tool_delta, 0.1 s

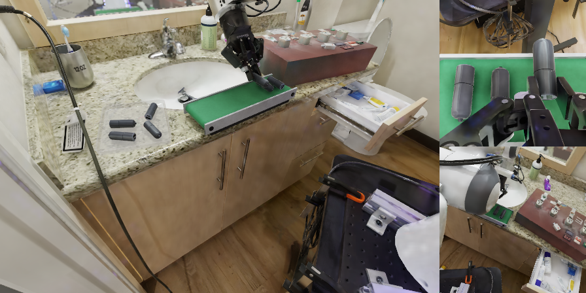R 104 263 550, 41 71 -56, -82 2 -57, 21. Camera 354, 3 70 71, 100 -4 0

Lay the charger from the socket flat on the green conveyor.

R482497498499499498479
